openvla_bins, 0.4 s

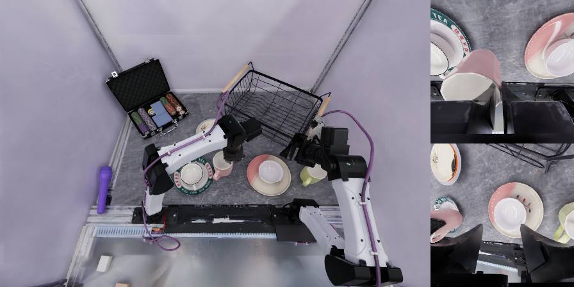R 292 45 700, -20 -18 96, 93 28 25, 64. L 70 70 742, 4 28 96, 100 -8 -2, 7. Camera 851, -3 -49 -87

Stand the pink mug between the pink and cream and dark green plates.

128 128 128 128 128 128 196 143 150 149 126 127 131 0
